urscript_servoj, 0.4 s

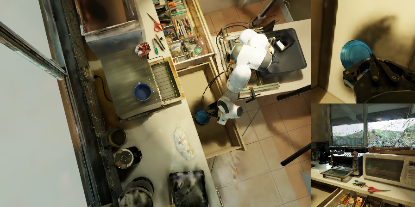R joints 34 33 18 -131 -78 146 16, 325 374 85, 38 -15 -91, -90 -29 -33, 4. Camera 796 507 1773, -3 -18 -98, -98 19 0
servoj([0.5908, 0.5780, 0.3186, -2.2795, -1.3685, 2.5533, 0.2745])
rq_move(243)

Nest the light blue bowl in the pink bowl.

servoj([0.6213, 0.6065, 0.2984, -2.2307, -1.3979, 2.5420, 0.2928])
rq_move(254)
